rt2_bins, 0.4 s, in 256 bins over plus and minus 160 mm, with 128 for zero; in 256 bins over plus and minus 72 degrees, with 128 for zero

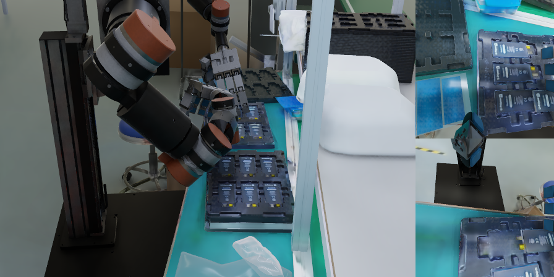R 224 28 74, -37 -17 -91, -52 -77 36, 137, tips -102 -35 149, -160 -195 131, -132 -216 127, -102 -232 126. L 360 258 54, 23 22 -95, 49 -87 -9, 140, tips -105 37 147, -155 202 129, -125 218 128, -91 229 130. Base. Camera 134 -1598 872, 8 88 -47, 100 -9 0

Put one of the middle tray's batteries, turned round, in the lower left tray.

0 121 125 133 128 128 128 5 128 128 128 128 128 128 128 128 128 128 128 128 133 127 131 128 129 128 6 128 128 128 128 128 128 128 128 128 128 128 128 128 128 128
